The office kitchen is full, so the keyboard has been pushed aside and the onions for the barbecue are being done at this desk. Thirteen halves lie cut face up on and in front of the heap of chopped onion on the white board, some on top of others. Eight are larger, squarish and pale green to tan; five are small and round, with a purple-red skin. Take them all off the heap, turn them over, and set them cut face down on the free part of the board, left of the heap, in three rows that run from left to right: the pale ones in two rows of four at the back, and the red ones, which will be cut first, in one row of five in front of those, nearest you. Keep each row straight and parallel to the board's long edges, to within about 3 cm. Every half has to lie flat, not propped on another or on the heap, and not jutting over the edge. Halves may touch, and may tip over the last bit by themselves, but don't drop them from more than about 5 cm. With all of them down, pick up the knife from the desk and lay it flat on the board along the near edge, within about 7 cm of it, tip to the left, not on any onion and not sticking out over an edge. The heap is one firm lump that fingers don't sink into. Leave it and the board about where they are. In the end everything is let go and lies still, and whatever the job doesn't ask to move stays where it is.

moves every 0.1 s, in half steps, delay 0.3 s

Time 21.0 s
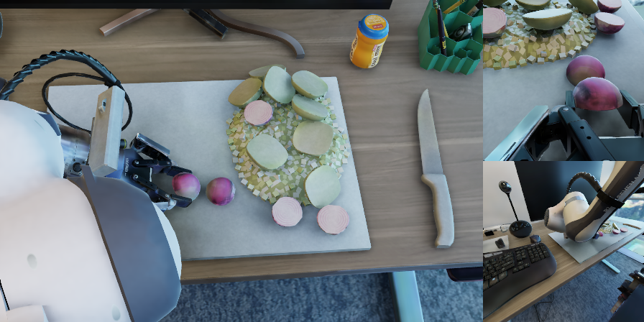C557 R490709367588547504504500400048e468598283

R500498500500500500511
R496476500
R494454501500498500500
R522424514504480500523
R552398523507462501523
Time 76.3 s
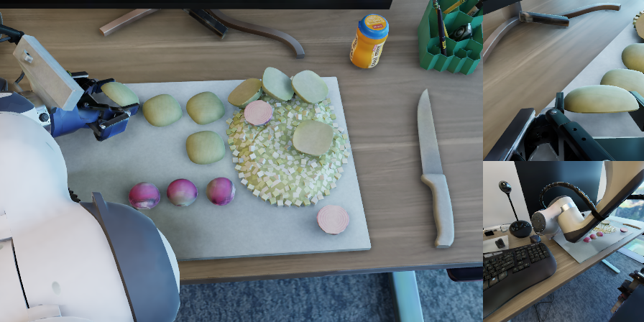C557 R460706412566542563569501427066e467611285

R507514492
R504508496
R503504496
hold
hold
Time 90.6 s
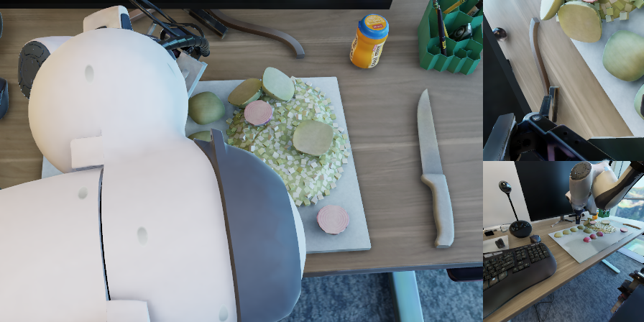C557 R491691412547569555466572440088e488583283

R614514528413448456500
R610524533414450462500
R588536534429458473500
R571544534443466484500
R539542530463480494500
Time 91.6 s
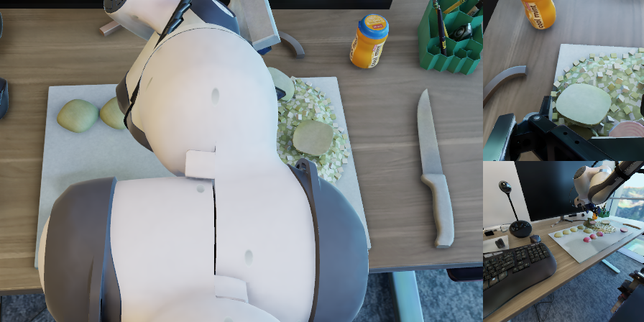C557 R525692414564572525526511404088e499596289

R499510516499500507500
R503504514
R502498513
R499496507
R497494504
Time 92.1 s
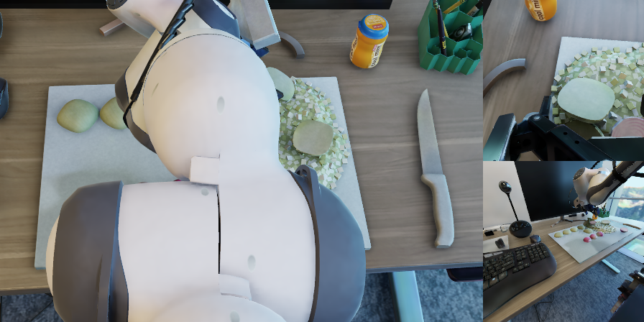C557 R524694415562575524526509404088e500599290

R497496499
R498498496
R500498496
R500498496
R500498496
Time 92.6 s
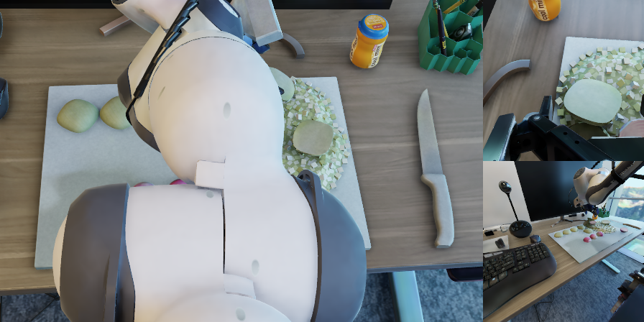C557 R524694416561575524526510404088e500600290

R500498496
R500498496
R500498496
R500498496
R500498496
hold
R501496497
R501496497
R502494499
R502496499
R502496499
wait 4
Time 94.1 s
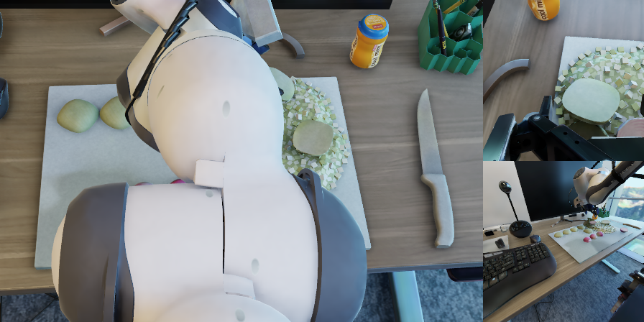C557 R524694416561575524526510404088e500600290

hold
R506516504504494500500
R514530506507488501500
R519540511507486501500
R522546514507488501500
R519542515505492502500
R514538520504494503500
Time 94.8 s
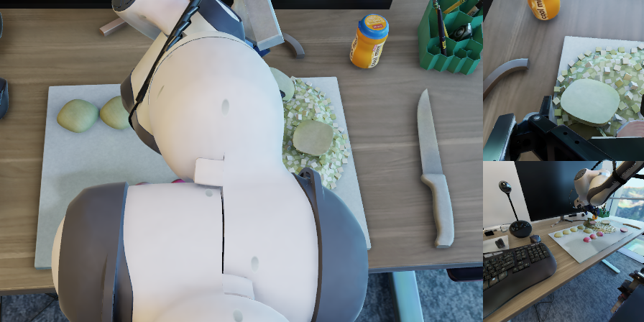C557 R526696416561574527528511405088e500600290

R509536522504494503500
R506532526503494501500
R505526529504494500500
R506522526504496500500
R505520524504496500500
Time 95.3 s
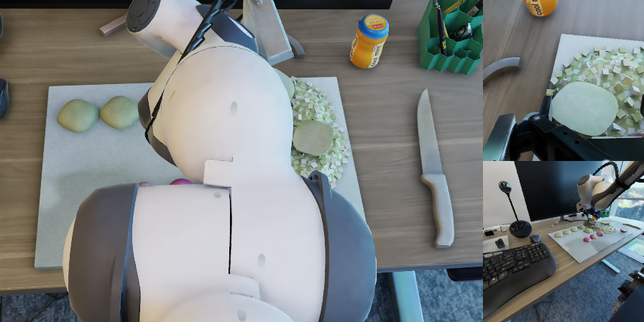C557 R528701415561575527530511405088e502601291

R505518524504496500500
R505516524504496500500
R504516522504496500500
R504514522
R504508518
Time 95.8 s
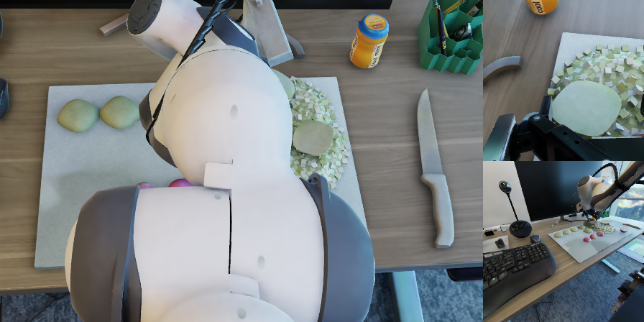C557 R528702416561574528530511405088e502602291

R501500515
R498494510
R496492504
R494494501
R494496496
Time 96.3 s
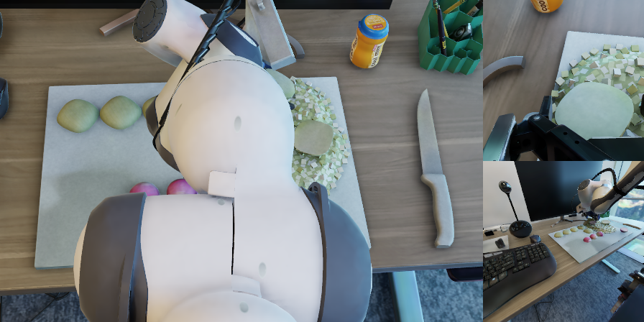C557 R530704418560574530531513406089e502606292

R496500496
R499500494
R501500493
R501500493
R501500493
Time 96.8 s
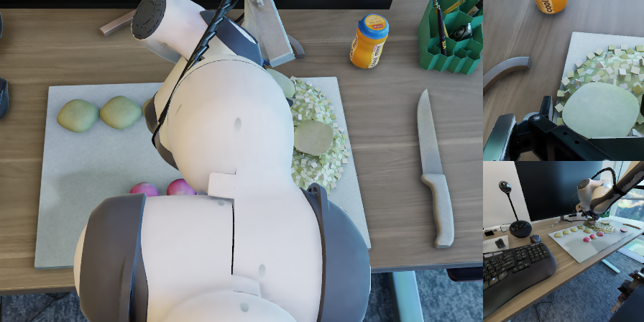C557 R529704419560574531531514406089e502606292

R501500493
R502500495
R502498495
R500496496
R500496496
R500496496
R501496497498500501460
R501494497498500501460
R501496497500500500460
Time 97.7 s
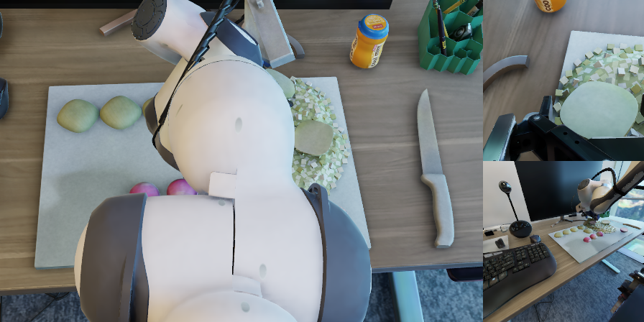C557 R529704419560574530532513406089e502606292

R501498497500500500460
R501484497500502500460
R503466501502502499460
R493438495516520505460
R481418485532538511490
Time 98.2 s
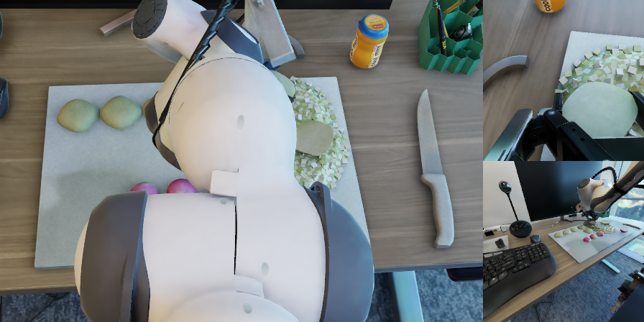C557 R529703418560574530532513406069e503604291

R462420472552562519490
R446430458567580523490
R437450449575590525490
R437464444582594526490
R439476445585594527490
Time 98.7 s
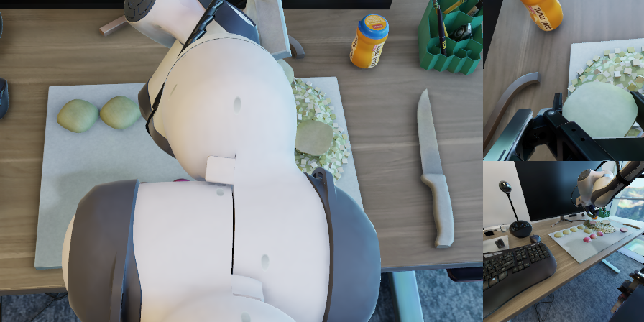C557 R525692418561573532508534406069e500596289

R443482448588594528490
R444484450590594529490
R443486452593592530490
R442490455595592529490
R440492456597590530490
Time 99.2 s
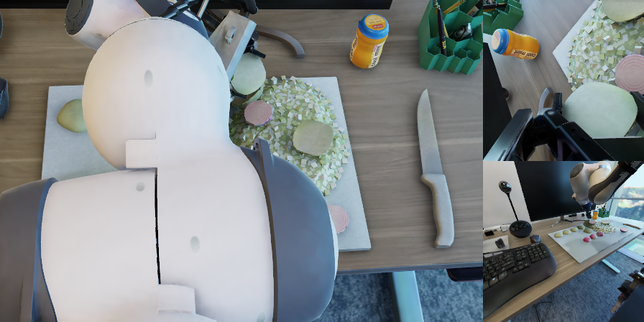C557 R512688409566568532453571447069e490587285

R438496457599588529490
R437500458602588530490
R437504458602586530490
R436508460605584531490
R436518465605582531490
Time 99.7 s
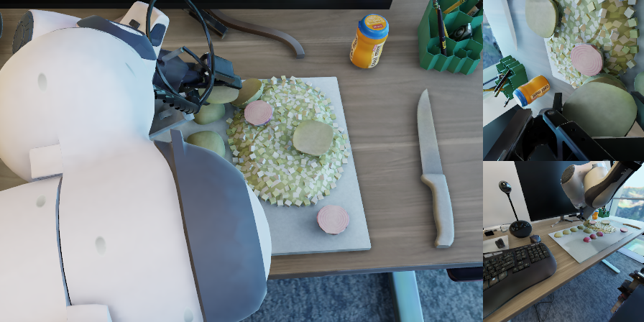C557 R501689400571562532430567525069e479584282

R436526469606580530490
R444540477597570525490
R450552485588562521490
R462558496568546515490
R474558506552532510490
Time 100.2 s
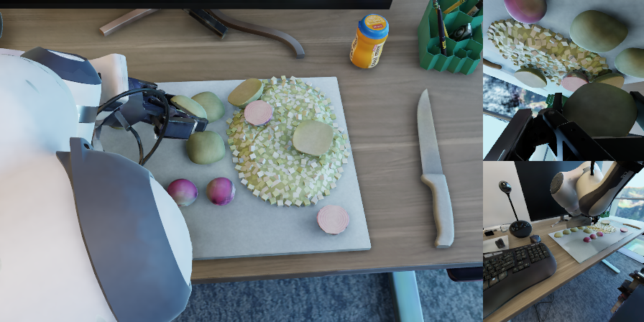C557 R489693391576557532451517586069e469585278

R483550520534520506490
R487542529523512502490
R487532533516506501490
R486528534512502501490
R484518530509500500490
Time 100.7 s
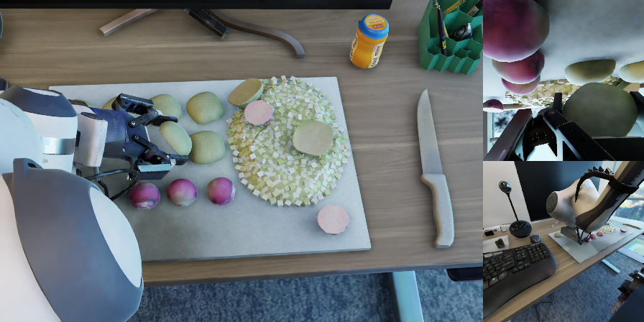C557 R487704386579554531471488595069e463591278

R481512529507500501490
R481508529507500501490
R481506529507500501490
R483506529507500501490
R484506526506500499490
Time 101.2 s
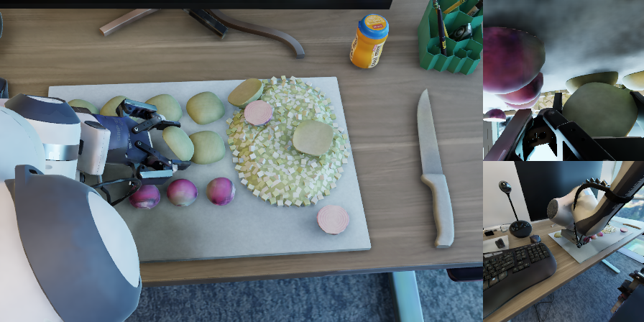C557 R487706386579553531472486595069e462595279

R484504526
R486504521
R489500514
R495496507
R499492503
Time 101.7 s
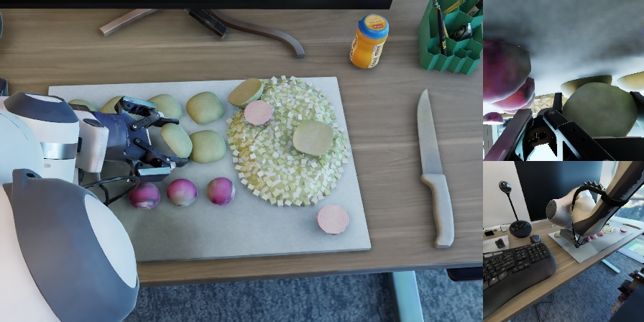C557 R486708389579553532472484595069e461597279

R502492499
R503492496
R504496494
R501496493
R501498493
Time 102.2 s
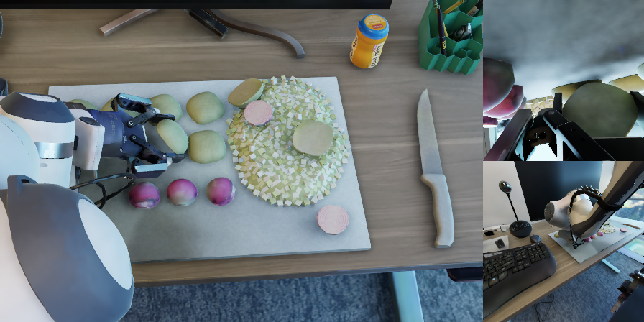C557 R485708391579552533472483594069e461599279

R499498494
R499498494
R499498494
R499498494
R499498494
R500498496
R500498496
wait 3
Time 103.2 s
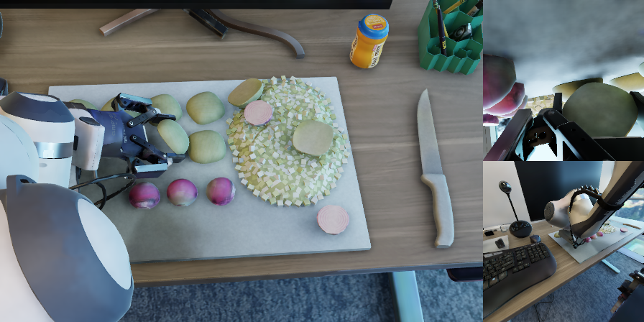C557 R485707390579551532472484595069e460599279

hold
hold
hold
hold
R501500502500498500520
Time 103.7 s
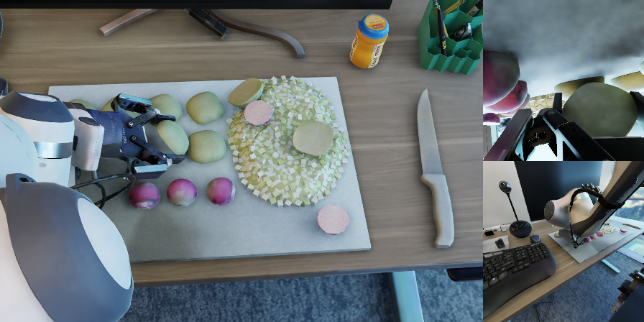C557 R485707390579552532472484595069e461598279

R501500502500498500520
R501500502500498500520
R501500502500498500512
R496478500501498502500
R491454500
R496422506508500521500
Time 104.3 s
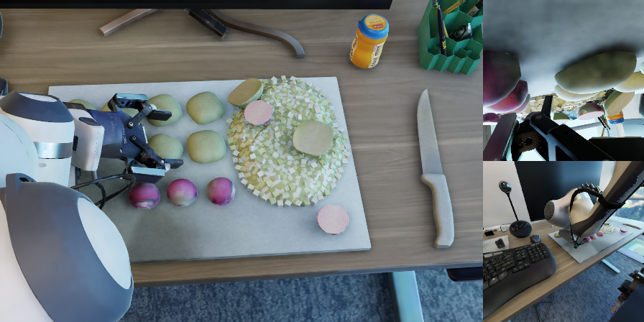C557 R485707390579552532472484595088e461597279

R503398510515500535500
R527402522525504564500
R552414532532508587500
R576440536531516603500
R587460535528522611500
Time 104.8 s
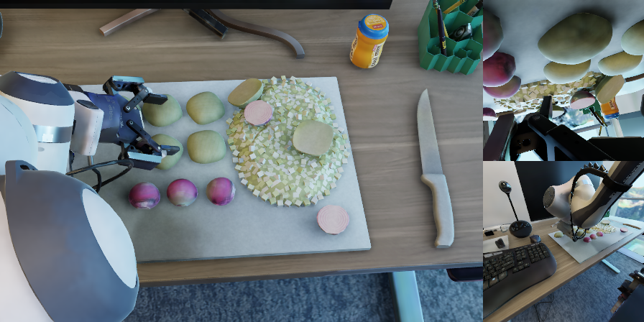C557 R483695393572559536474475593088e467587277

R580482536520526613500
R567494541514526609500
R558504545508526601500
R555510553503526597500
R553522557498526590500
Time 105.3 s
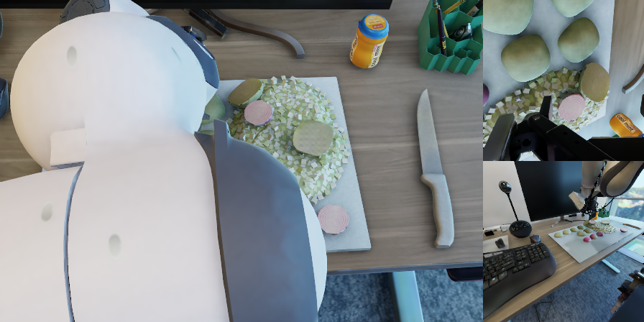C557 R499686401526587541511455589088e493572276

R553534567494526588500
R551554566490524574500
R544566567488522566500
R530580561490518547500
R518588554493514535500
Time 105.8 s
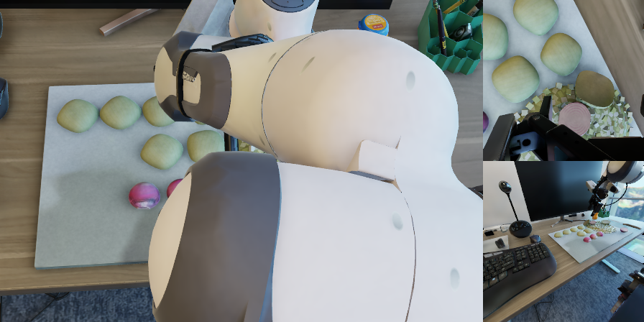C557 R508686407481590538544473586088e522577278

R510574542495510522500
R507554532496508515500
R512536523496508511500
R517524516496508506500
R520522513496508506500
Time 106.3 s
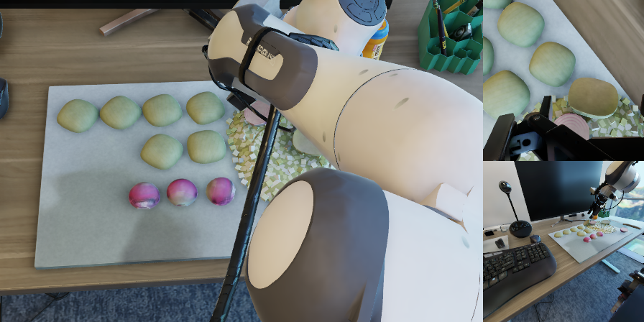C557 R510695413466587537552485584088e531590281

R520524508496508504500
R520524508497506504500
R518520509
R512512507
R507502505
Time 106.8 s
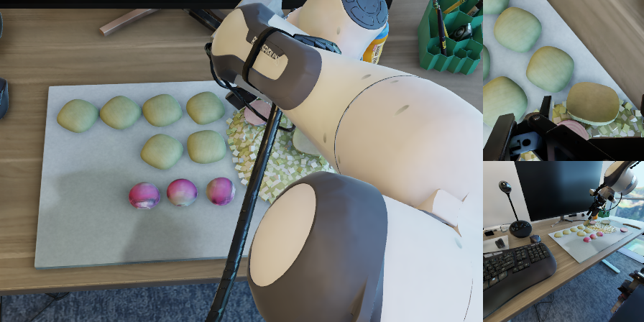C557 R511697414464586536554487583088e532594282

R501496502
R497494499
R496496497
R500498496
R504498494
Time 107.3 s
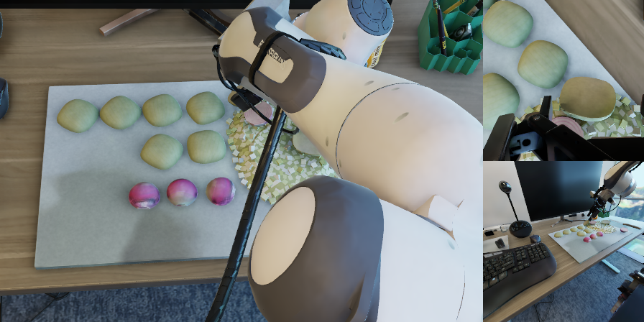C557 R512698415464586537555487583088e532597283

R504496494
R502496495
R502496495
R500496496
R500496496
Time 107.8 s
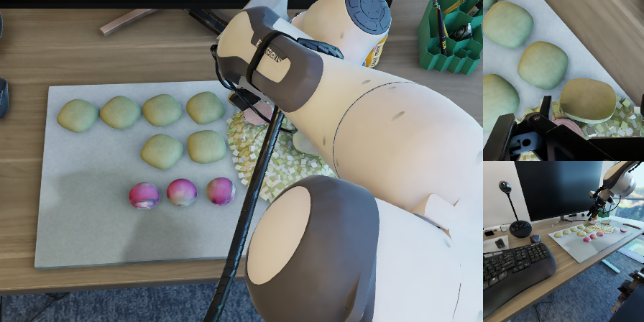C557 R512699415464586537555487583088e532597283

R499498494
R499500494
R499502494
R500502496
hold
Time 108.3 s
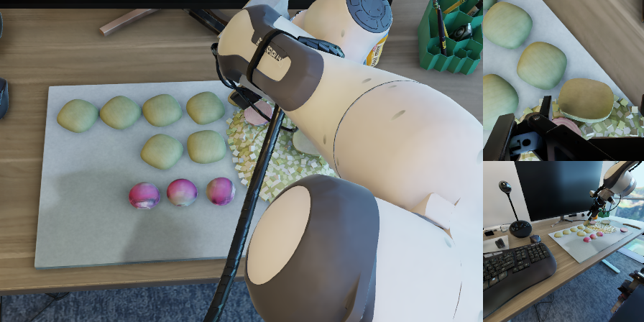C557 R512698415464586537555487583088e532596283

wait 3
R496516504
R490532507
R488546512
R485554519
R486554525
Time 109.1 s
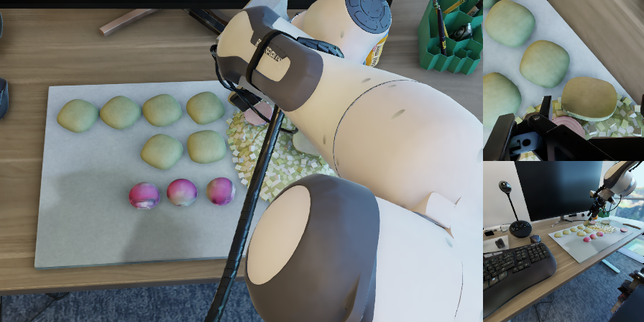C557 R512699414465586536555488583088e531596283

R488548530
R493540535
R494532534505502502500
R496524533505502502500
R497518530504502500500
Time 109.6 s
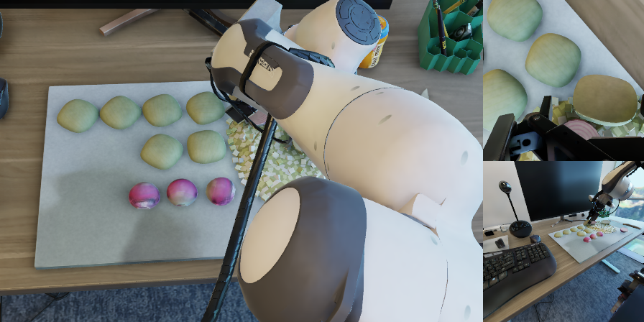C557 R510706413464587534554490584088e530599285

R498516528
R499514525
R498514523
R497514521
R498514519504502500460
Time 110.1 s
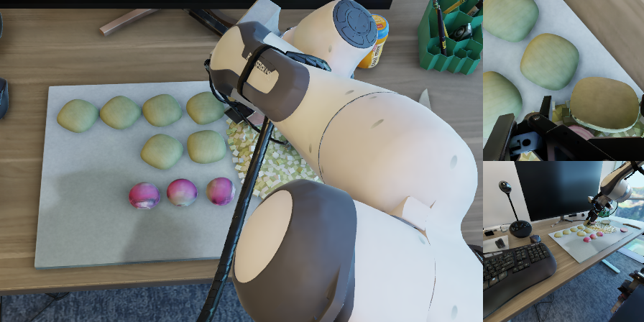C557 R510707415464587535554489583088e529602286

R502508517504502500460
R504500513504502500460
R506496508503502501460
R499480503502500499460
R495462503500500500460
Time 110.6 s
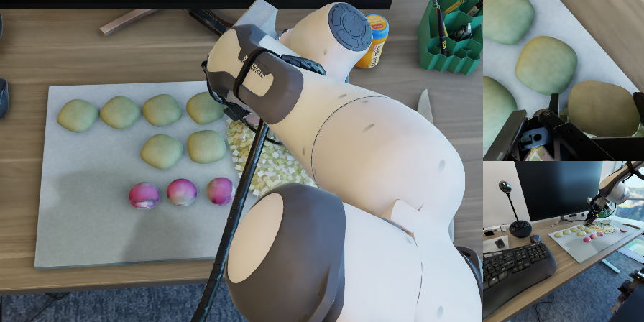C557 R509709417464586536555488583065e528605287

R479436495494494492460
R463412483488486486490
R431402456478464464490
R413400432471448445490
R402418415476432429490
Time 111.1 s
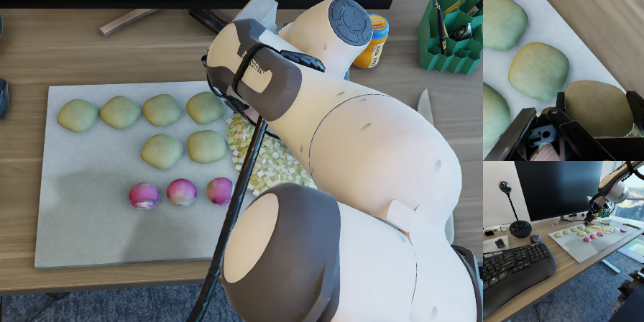C557 R507705419464587535552487584064e525602287

R401438408483424421490
R415464406494422416490
R431484400502420414490
R447496401510424412490
R454498407517426413490
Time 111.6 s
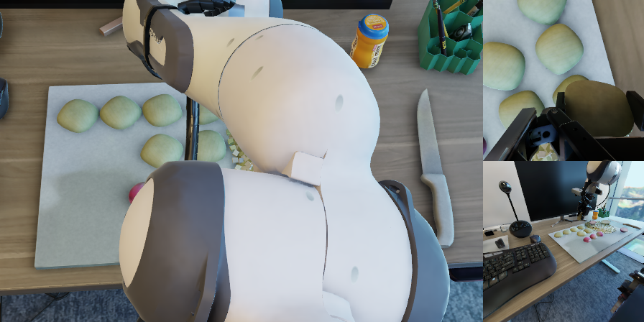C557 R485691410490598517507484598064e508590286

R458500411524436412490
R459502413528444412490
R462508418531454418490
R465514426531462422490
R475520436528474435490
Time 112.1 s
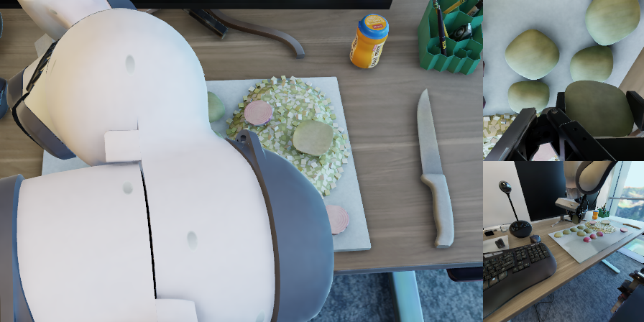C557 R471693400535588533453486587064e486581281

R488526448524482441490
R498532465520490454490
R505538475515492463490
R511540486512496474490
R514540493508496480490
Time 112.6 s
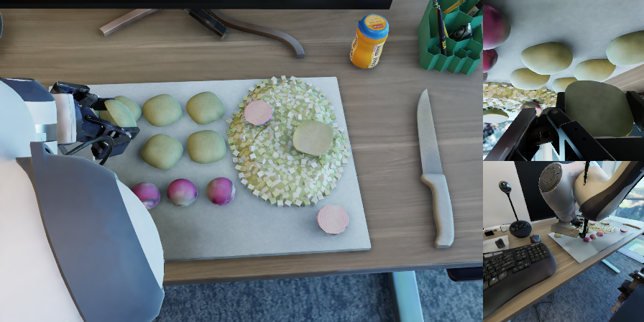C557 R462697390559559555434496575064e465581274

R514540497506498486490
R513538500505498491490
R513536500504498494490
R513532498
R512522496
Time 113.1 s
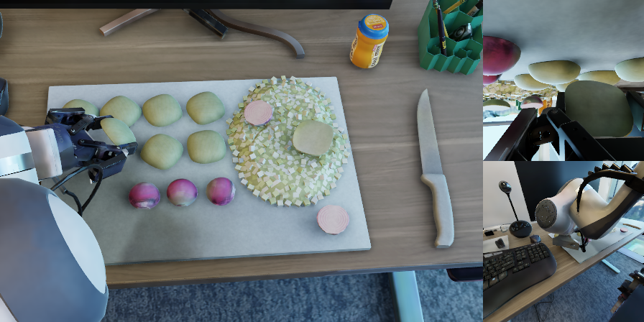C557 R463704389565549558433500574064e458589274

R511514495
R510510493
R509506491
R509508491
R508508489
